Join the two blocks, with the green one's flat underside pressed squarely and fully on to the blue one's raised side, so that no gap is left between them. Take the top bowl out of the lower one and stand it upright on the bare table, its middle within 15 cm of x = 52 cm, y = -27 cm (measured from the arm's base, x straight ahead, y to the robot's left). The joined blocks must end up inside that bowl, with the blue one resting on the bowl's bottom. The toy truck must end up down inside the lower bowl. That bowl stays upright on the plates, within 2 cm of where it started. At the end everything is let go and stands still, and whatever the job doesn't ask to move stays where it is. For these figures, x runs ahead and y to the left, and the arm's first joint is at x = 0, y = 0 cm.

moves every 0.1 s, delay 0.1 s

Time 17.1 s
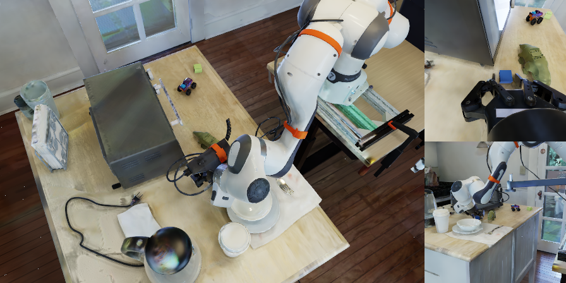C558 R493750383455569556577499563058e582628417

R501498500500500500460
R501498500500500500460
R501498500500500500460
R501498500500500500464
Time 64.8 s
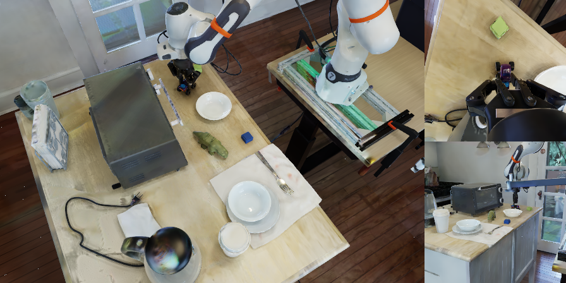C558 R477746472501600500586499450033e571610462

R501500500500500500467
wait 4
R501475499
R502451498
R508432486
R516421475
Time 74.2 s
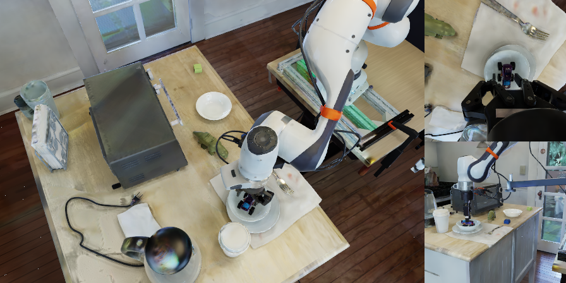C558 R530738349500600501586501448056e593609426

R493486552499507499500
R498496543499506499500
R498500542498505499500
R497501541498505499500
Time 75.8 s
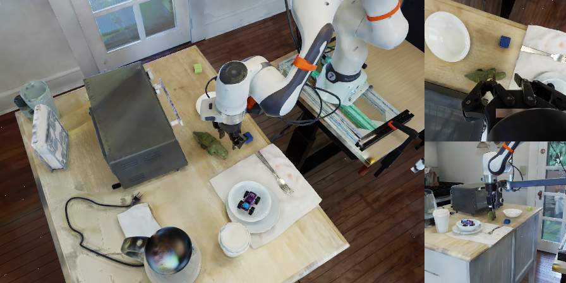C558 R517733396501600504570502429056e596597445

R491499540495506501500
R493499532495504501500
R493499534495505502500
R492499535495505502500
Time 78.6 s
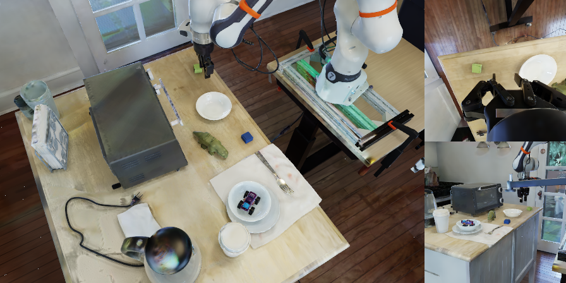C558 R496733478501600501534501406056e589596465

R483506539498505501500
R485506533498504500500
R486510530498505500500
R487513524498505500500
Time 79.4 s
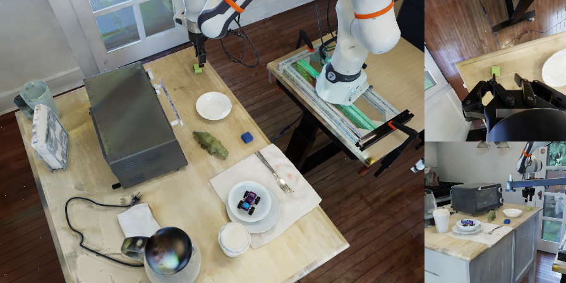C558 R491736495501600502523501403056e582600467

R492510511498502501500
R491510510498502501500
R492509510498502501500
R492510510498502501500
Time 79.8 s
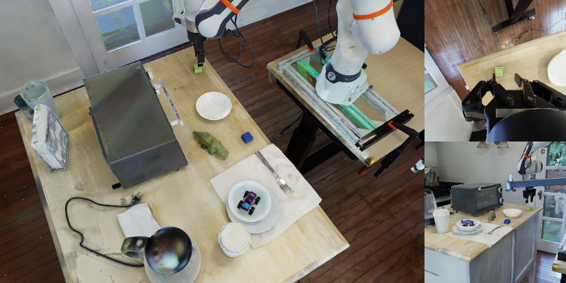C558 R490737497501600502520501402056e579602467

R493508508
R494507505
R495506503
R495505501
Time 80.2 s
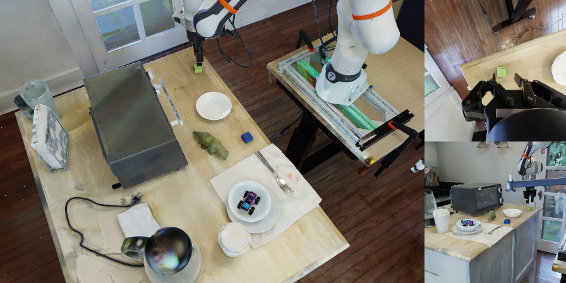C558 R489739499502600502519502402056e578603467

R496505501
R496504501
R497503501
R498502500
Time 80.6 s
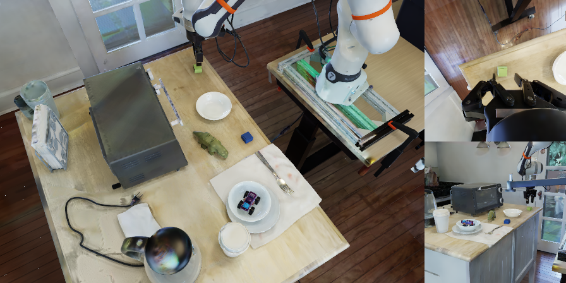C558 R489739500501600500519500402056e577603468

R499501499
hold
hold
hold
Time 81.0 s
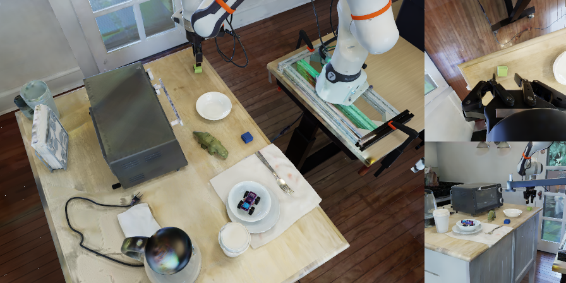C558 R488740500501600500519499402056e576604468

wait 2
R499508501
R499515501500498501500
R499521502
R499522502
R499517502
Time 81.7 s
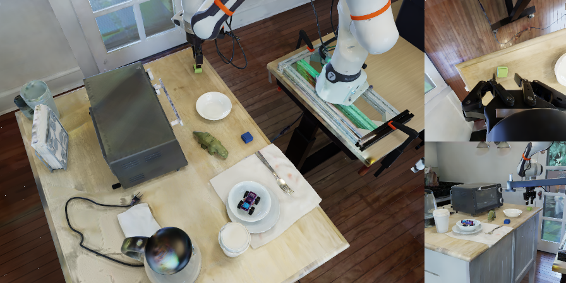C558 R488742499501600499520499402056e575605468

R498514502
R497511501501499501500
R497510501
R497511501
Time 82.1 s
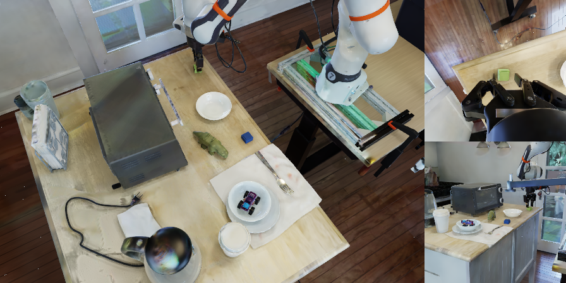C558 R489747500501600499521499402056e573607468

R497511501
R497511502
R497508502
R497505502
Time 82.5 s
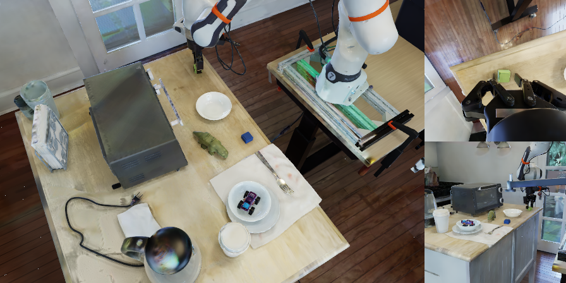C558 R489750500501600499521499402056e571608468

R497503502
R497501501
R498501501
hold
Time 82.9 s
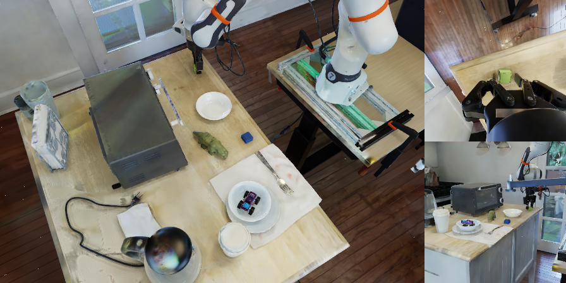C558 R488751500500600500521500402056e571609468

hold
hold
hold
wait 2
R500500500500499500460
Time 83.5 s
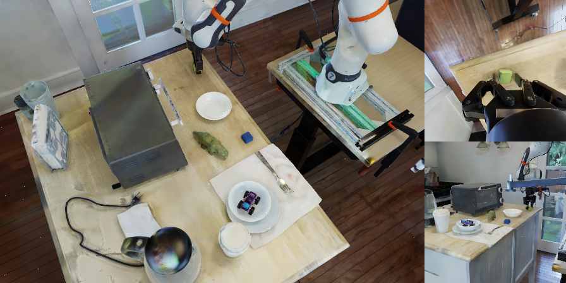C558 R488751500500600500521500402056e570609468

R500500500500499500460
R500500500500500500460
R500500500500500500460
R500500500500500500465
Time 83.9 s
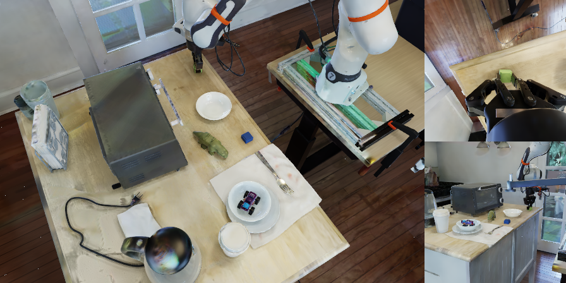C558 R488751500500600500522500402033e570609468

R500500500500500500469
R500500500500500500469
R500500500500500500469
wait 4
R502478496
R504456493500498500490
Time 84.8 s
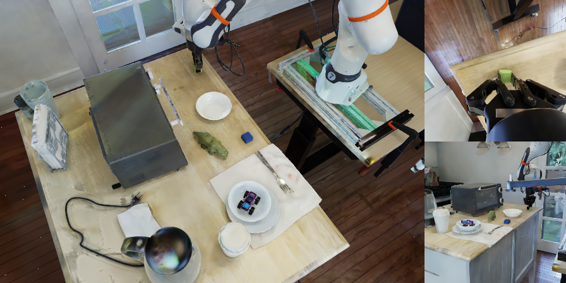C558 R488751500500600500522500402032e570609468

R513446476500496500490
R526442461500494498490
R537457450500495497490
R544473448500496497490
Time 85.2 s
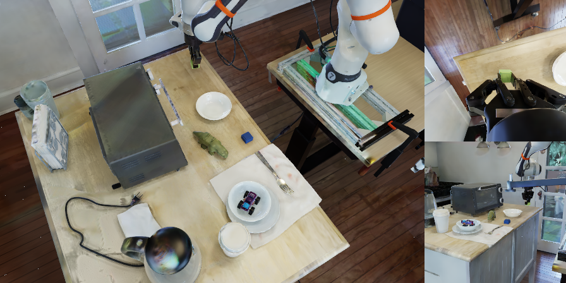C558 R486739494497600500527501404032e577603467

R546486451500496496490
R538493469501498497490
R535495472501498498490
R532495471502498499490
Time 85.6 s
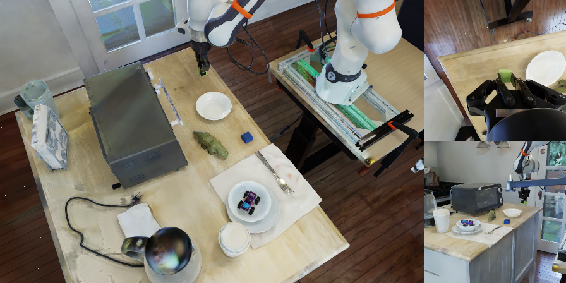C558 R494735480499600498531499405032e586598465

R533495465502498499490
R528494471
R528494469501498500490
R529494467501498500490
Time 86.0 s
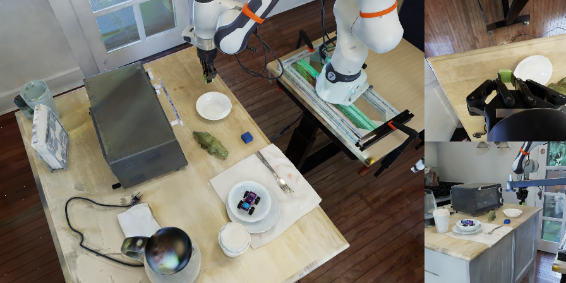C558 R499736471500600499534499406032e590596464

R532494462501497500490
R527495471
R528495470
R529495469502498500490
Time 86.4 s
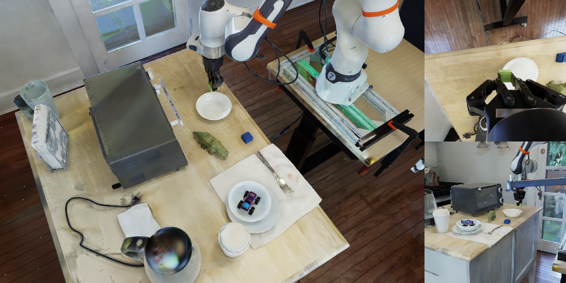C558 R505735460501600499537498407032e594594463

R532495463502497500490
R527495471
R527495470501498501490
R528495470501498501490
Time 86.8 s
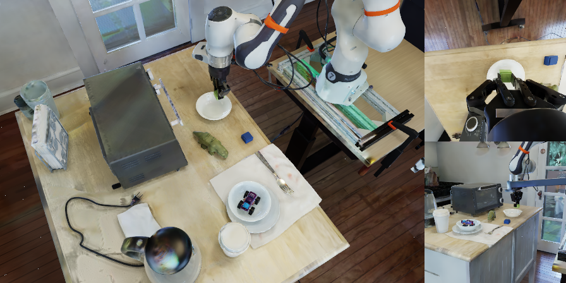C558 R510735449501600499540499409032e597592462

R531496465501498501490
R526496473
R527496472501498500490
R528496471501498500490
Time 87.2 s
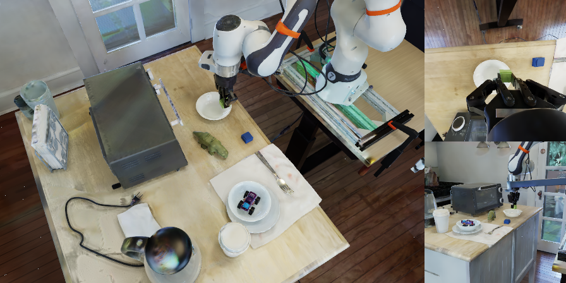C558 R516735439500600499543499410031e600591461

R530496465501497500490
R525496474
R526496473502498501490
R526497472502498501490
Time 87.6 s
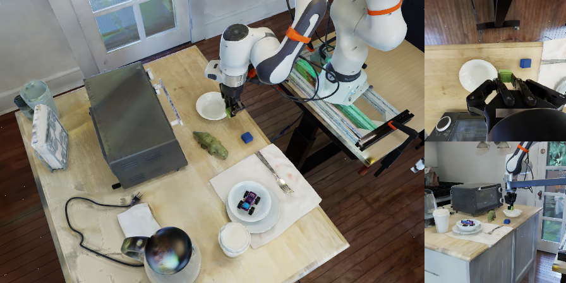C558 R521735429501600498546498411031e602591459

R528497470502498501490
R525497475
R522502480501498501490
R519505486
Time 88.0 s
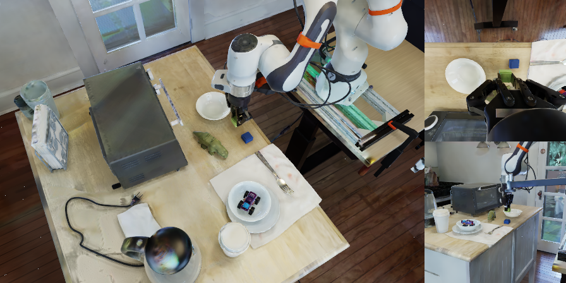C558 R526735420501600499548499413031e603591458

R517507489502498500490
R516508491
R513509492
R512509493502500501490
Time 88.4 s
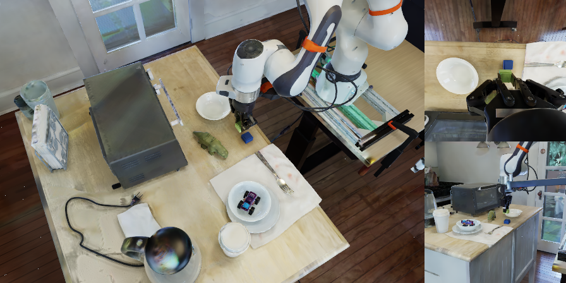C558 R529736415501600499551499414031e604591456

R511509494
R511508494501500500490
R511508495
R510507496501500500490
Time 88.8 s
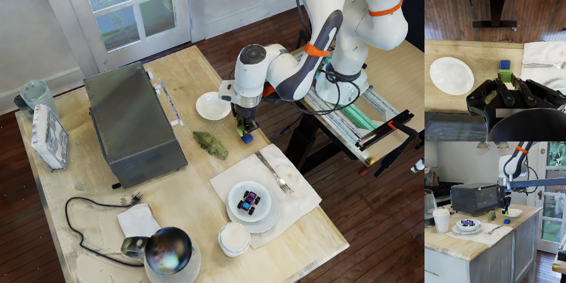C558 R531738412500600499552499415031e603592455

R509506497
R508504498
R508503500
R507502500
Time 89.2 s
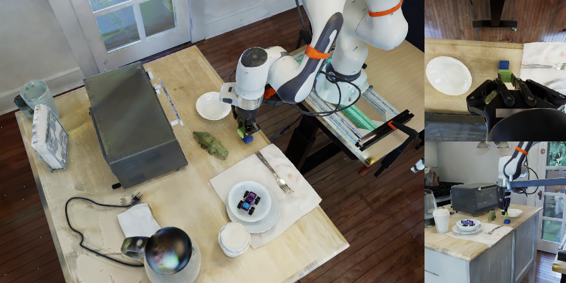C558 R531739411500600499553499415031e602592454

R507502501
R507502501
R506502501
R504501502
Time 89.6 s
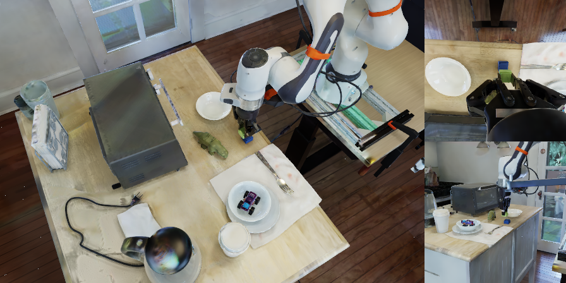C558 R532739410500600499553499415031e602592454

R502500502
R500499503
R499499502
R499499502
